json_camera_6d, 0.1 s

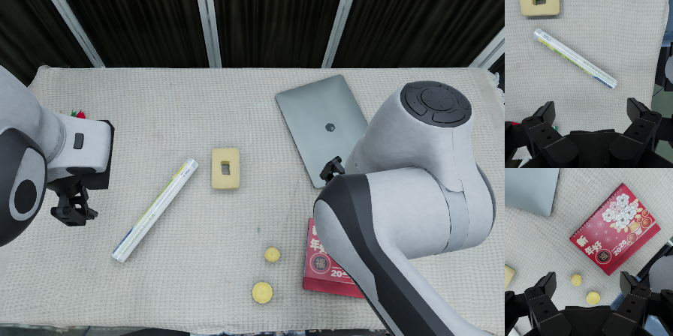R 170 75 645, -4 43 90, 60 73 -33, 75. L -271 34 597, -1 35 94, 4 94 -35, 85. Camera 872, 0 -35 -94
{"right": {"position": [0.170, 0.075, 0.645], "rotation": [0.801, -0.524, 0.288, 0.597, 0.733, -0.327], "gripper": 0.075}, "left": {"position": [-0.271, 0.034, 0.597], "rotation": [0.999, -0.035, 0.023, 0.041, 0.936, -0.349], "gripper": 0.085}}

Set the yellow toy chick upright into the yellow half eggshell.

{"right": {"position": [0.146, 0.094, 0.667], "rotation": [0.638, -0.669, 0.382, 0.769, 0.579, -0.269], "gripper": 0.069}, "left": {"position": [-0.271, 0.034, 0.597], "rotation": [0.999, -0.035, 0.023, 0.041, 0.936, -0.349], "gripper": 0.085}}
